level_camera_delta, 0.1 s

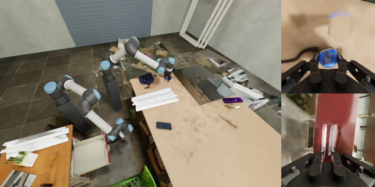R -332 1263 360, -79 44 -43, -38 -90 -21, 16. L 351 993 1093, 0 100 0, 50 0 -86, 46. Camera 1336, 0 76 65, 100 0 0

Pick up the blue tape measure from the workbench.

R501498500500500500487 L499498500500500500460
